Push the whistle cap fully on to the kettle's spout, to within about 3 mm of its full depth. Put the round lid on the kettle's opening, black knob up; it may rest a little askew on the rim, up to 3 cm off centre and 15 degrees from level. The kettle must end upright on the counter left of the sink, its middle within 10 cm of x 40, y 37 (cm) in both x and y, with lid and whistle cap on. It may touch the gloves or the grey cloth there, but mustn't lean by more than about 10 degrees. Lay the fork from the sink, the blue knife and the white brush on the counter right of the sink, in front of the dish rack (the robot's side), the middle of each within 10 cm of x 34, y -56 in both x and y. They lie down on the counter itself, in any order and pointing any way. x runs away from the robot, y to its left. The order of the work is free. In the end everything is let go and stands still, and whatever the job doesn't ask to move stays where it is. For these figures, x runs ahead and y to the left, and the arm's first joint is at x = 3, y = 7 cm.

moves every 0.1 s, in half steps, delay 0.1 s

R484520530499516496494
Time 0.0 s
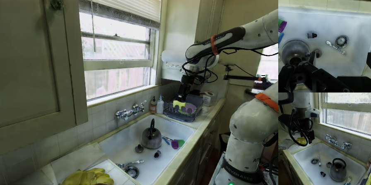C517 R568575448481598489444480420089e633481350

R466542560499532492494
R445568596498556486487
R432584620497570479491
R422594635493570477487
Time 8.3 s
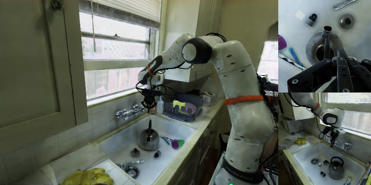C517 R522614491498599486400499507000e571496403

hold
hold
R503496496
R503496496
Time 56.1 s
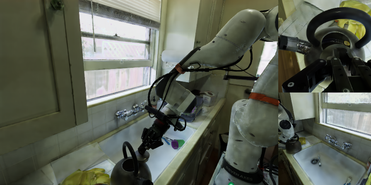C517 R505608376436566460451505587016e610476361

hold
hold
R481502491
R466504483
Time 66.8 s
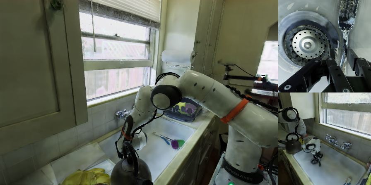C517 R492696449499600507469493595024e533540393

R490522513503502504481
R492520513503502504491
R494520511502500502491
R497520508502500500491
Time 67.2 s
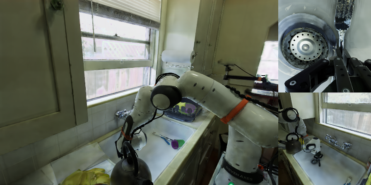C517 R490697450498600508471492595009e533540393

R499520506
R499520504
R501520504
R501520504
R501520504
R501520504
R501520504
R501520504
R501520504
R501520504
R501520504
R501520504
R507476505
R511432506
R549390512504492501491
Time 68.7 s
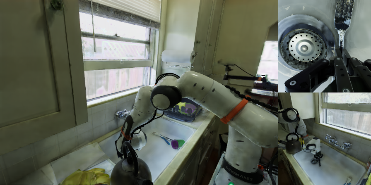C517 R490696451497600508471492595009e534539393

R585352515504486501491
R631340513504480501491
R662344509502476500491
R681352506502474502491
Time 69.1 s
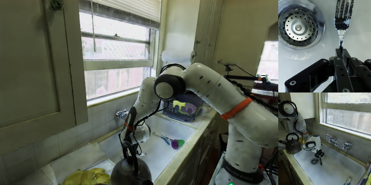C517 R499682457496599512467487594009e539527394

R684360500502472502491
R682364494503470504491
R679366491503470504491
R677372487503470504491
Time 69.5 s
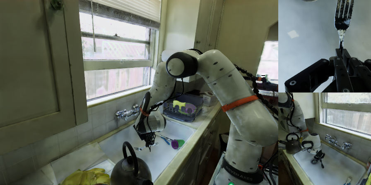C517 R524666463494599515457484589009e554509401

R679376485503468504491
R682384482503470504491
R684392478504474503491
R689402474506476503491
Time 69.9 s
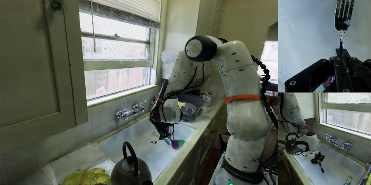C517 R549652465489598515448481584009e577494405

R690412468506476501491
R694426479506476501491e621438423
R705434491506476501491e597448422
R703448521506474501491e580466442
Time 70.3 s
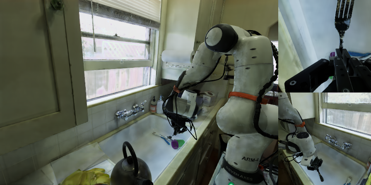C517 R578641466486597517442478578009e599485400

R691458547506472503491
R659474579505468505491
R630486604505466509491
R606502629505464509491
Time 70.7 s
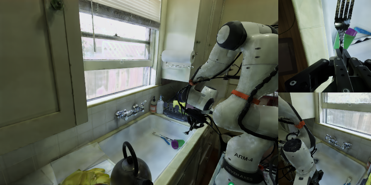C517 R604636475483597519434475571009e610484398

R596518644503464508491
R591532653503466508491
R588540659501468508491
R592546659501468508491
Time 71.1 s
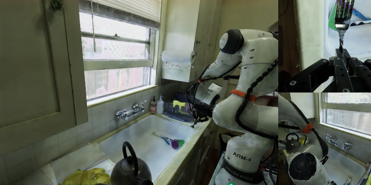C517 R621636499476595520425469558009e621491409

R596548660501470508491
R594550643499478506491e546610599
R590552627499484504491e535610589
R558556584498488500491
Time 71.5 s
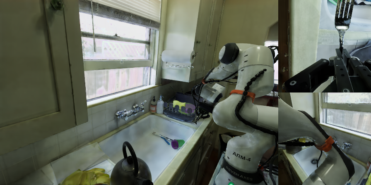C517 R634639519471594519422465552009e629502420

R524556548496488497491
R500548518496490497491
R492538503494490497491
R494526497497490496491
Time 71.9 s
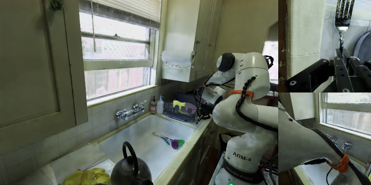C517 R640647528469593519422464551009e632512427

R499518496497490496491
R501512494497492496491
R501510492497492496491
R501508490497492496514
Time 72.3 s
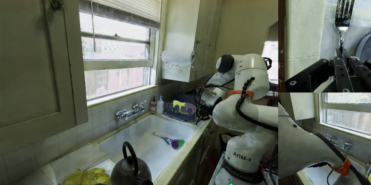C517 R640649528469593519422464550009e632514428

R499506490497492496511
R499506490497492496511
R499506490497492496500
R499506490497492496500
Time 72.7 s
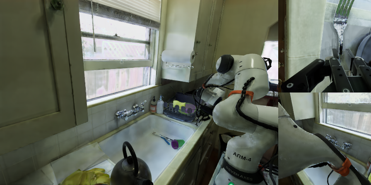C517 R640649528469593519421464550020e632514428

R497504492496494497500
R499502494
hold
hold
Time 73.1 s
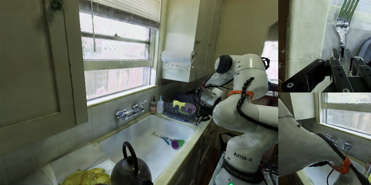C517 R639650527470594517419466548019e631514429

hold
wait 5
R490470483
R481442463
R454424421500502500505
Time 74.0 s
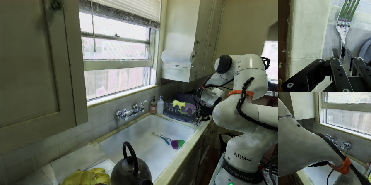C517 R640649527470594516419466548019e630513428

R429416382500502500505
R400424356500502500508
R385436344
R366464367503488494508
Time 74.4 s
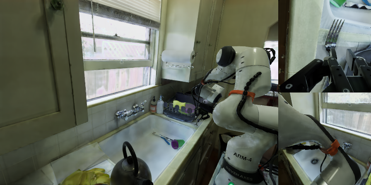C517 R627639513469594515419465547029e625502420

R353486394501476490500
R344512441502460486507
R343530479502450482500
R349548514502444482507
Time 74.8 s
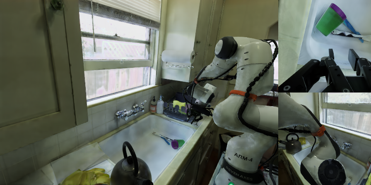C517 R606639502469595509412468534035e618495415

R356560538502444482500
R374574556502440482500e432572576
R388584566504436482500e431586582
R409586567507428481500
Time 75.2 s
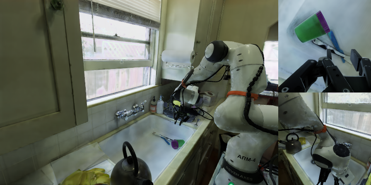C517 R581647506478598500403478498040e607502423

R423584566509420481500
R439584567511416481500
R447582566511414481500
R455584567511414481500
